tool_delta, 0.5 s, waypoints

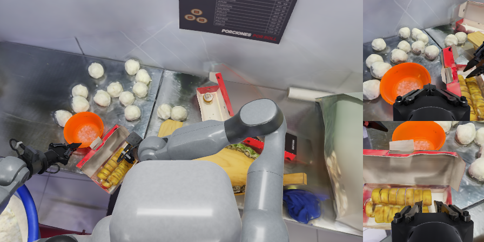R -226 1188 428, -44 85 29, 55 0 83, 28. L -391 1107 431, 46 64 61, 80 0 -60, 0. Camera 1253, -1 90 43, 100 1 0

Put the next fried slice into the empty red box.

R499504524501501499499 L500500500
